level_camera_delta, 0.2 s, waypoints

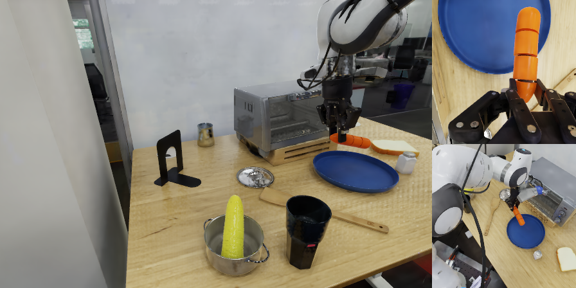R 338 263 601, 15 98 -12, 27 -16 -95, 31. Camera 417, -1 42 91, 100 3 0

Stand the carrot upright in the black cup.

R469445454478479526469
